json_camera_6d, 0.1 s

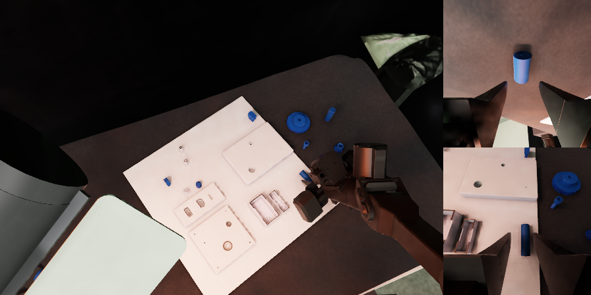R 212 74 772, -39 -13 91, 77 -59 24, 30. L -385 260 651, 31 52 79, 43 -82 37, 44. Camera 778, -1 -42 -91
{"right": {"position": [0.212, 0.074, 0.772], "rotation": [-0.513, -0.794, -0.326, 0.766, -0.595, 0.242], "gripper": 0.030}, "left": {"position": [-0.385, 0.260, 0.651], "rotation": [-0.847, -0.225, 0.481, 0.429, -0.824, 0.371], "gripper": 0.044}}

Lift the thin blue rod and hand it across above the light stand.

{"right": {"position": [0.225, 0.080, 0.772], "rotation": [-0.490, -0.816, -0.305, 0.785, -0.566, 0.253], "gripper": 0.031}, "left": {"position": [-0.385, 0.260, 0.651], "rotation": [-0.847, -0.224, 0.482, 0.429, -0.824, 0.371], "gripper": 0.045}}
